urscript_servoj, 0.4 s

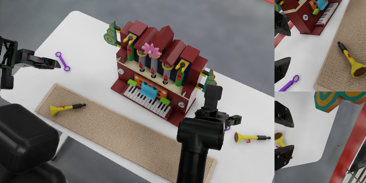R joints -29 -30 12 -105 -26 81 -20, 602 -384 151, 69 -31 -65, 1 -90 44, 43. L joints -55 92 -73 -110 -49 -29 -7, 438 312 166, 52 -48 -71, -11 78 -61, 50. Camera 5 -327 1204, 42 25 -87, 51 -86 0
servoj([-0.5136, -0.5211, 0.2149, -1.8389, -0.4563, 1.4219, -0.3555]) # right
rq_move(142) # right
servoj([-0.9634, 1.6060, -1.2655, -1.9254, -0.8502, -0.5064, -0.1259]) # left
rq_move(122) # left

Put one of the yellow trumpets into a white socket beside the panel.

servoj([-0.2917, -0.2337, 0.0529, -1.7354, -0.3892, 0.9747, -0.7169]) # right
rq_move(117) # right
rq_move(119) # left
